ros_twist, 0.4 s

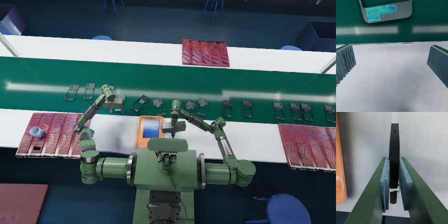R 318 -35 50, 0 -1 -100, 17 -99 0, 11. L 469 394 61, 0 -3 -100, -3 -100 3, 86. Camera -193 2 1247, 50 1 -87, 5 -100 2

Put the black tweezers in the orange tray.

right_twist: {linear: {x: -0.004, y: 0.019, z: 0.002}, angular: {x: 0.01, y: 0.00, z: -0.10}}
right_gripper: {position: 0.006}
left_twist: {linear: {x: 0.000, y: 0.000, z: 0.000}, angular: {x: 0.00, y: 0.00, z: 0.00}}
left_gripper: {position: 0.086}
